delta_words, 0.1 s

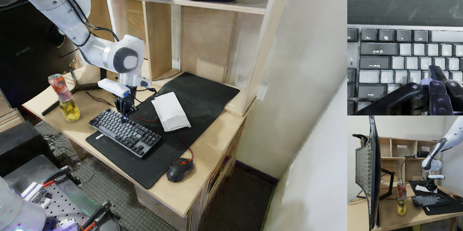R -225 545 626, -23 93 -29, -80 0 60, 0. Camera 632, -1 64 77, 100 1 0

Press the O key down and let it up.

R down 13 away 2 tipaway 0 close 1
